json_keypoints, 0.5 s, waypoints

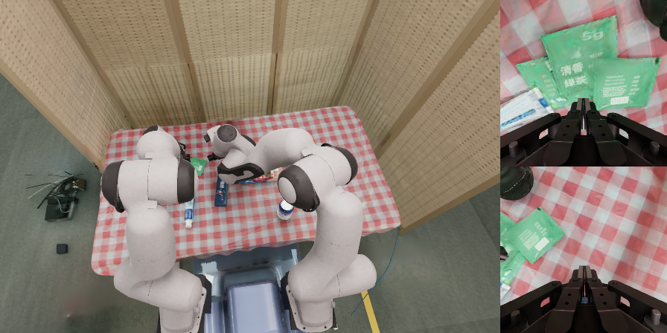R 563 107 121, 28 17 -94, 49 -87 -1, 1. L 519 257 56, -3 -27 -96, 95 -32 5, 1. Camera -96 -2 1202, 49 -3 -87, -4 -100 1
{"right": {"points": [528.7, 86.3, 234.0, 557.7, 116.2, 120.9, 568.0, 97.6, 120.7]}, "left": {"points": [523.0, 288.7, 171.8, 529.1, 253.5, 56.7, 508.7, 260.3, 55.6]}}

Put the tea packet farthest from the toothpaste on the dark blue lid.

{"right": {"points": [633.4, 148.6, 174.8, 637.2, 201.4, 66.6, 656.2, 194.0, 65.6]}, "left": {"points": [523.1, 288.3, 172.1, 528.7, 253.8, 56.9, 509.6, 260.1, 55.8]}}
